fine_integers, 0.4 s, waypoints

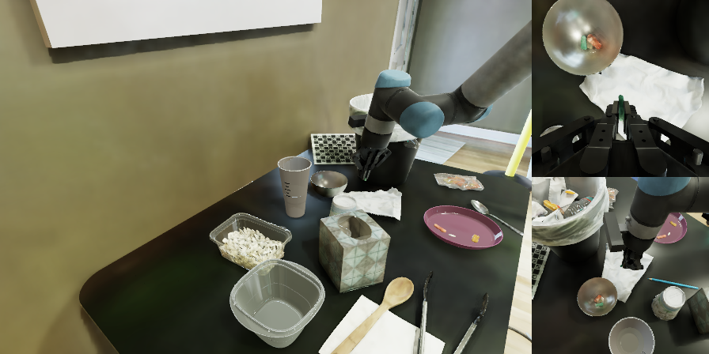R 578 -181 123, 19 -8 -98, -47 -88 -2, 5. Camera 207 598 553, 63 -62 -47, -71 -70 -4
57782,-18098,12281,30029,-7617,3152,531

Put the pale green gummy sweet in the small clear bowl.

69333,-16777,7186,29868,-8028,3426,0
